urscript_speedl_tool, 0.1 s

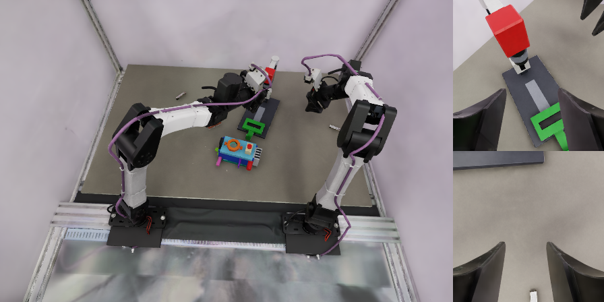R 359 756 650, -54 73 43, 50 -13 85, 49. L 124 660 616, 72 23 65, 64 15 -75, 64. Camera 869, 1 87 49, 100 -2 0

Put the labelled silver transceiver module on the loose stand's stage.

speedl(in_tool([-0.109, 0.059, -0.035, 0.07, -0.20, 0.02]), a=5) # right
rq_move(115) # right
speedl(in_tool([0.031, -0.013, 0.038, 0.27, 0.16, -0.20]), a=5) # left
rq_move(69) # left
